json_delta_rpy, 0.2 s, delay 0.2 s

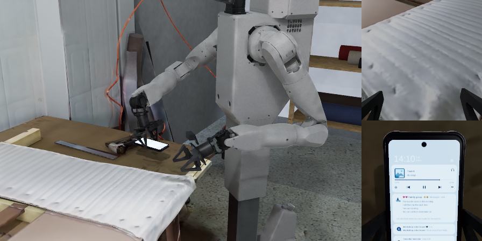R 439 -174 87, -21 27 -94, 82 58 -2, 82. L 442 238 157, 92 -1 -38, -2 -100 -2, 89. Camera 983 1692 910, -33 -88 -34, -94 35 0

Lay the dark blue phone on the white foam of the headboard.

{"right": {"position": {"x": 12.4, "y": 26.8, "z": 7.3}, "rotation": {"roll": 0.0, "pitch": 0.3, "yaw": 0.2}, "grip": 0.45}}
